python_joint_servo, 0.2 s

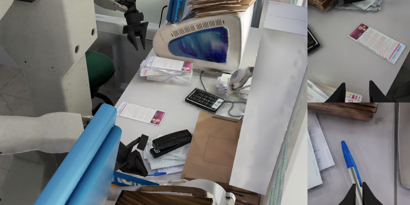R joints 14 -52 31 116 -53 -22 -36, 430 -259 48, 74 3 -67, 13 -99 9, 8. L joints -58 28 23 -136 7 14 50, 239 247 176, 48 -67 -57, -82 -58 -2, 27. Camera 705 -997 989, -24 73 -64, 95 31 0
right.servo_j([0.242, -0.910, 0.549, 2.026, -0.925, -0.378, -0.633])
right.gripper.move(0.008)
left.servo_j([-1.017, 0.485, 0.396, -2.366, 0.118, 0.243, 0.869])
left.gripper.move(0.027)

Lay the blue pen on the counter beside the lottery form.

right.servo_j([0.277, -0.934, 0.551, 2.050, -0.910, -0.351, -0.630])
right.gripper.move(0.000)
